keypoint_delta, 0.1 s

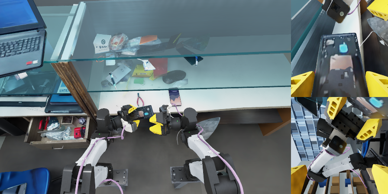R 11 759 329, -100 0 -3, 0 100 -2, 92. L -72 799 402, 85 19 49, 15 80 -58, 70. Camera 956, -2 84 54, 100 3 0

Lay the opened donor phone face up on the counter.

R500500500500496500500505500 L502495512484503535461524536
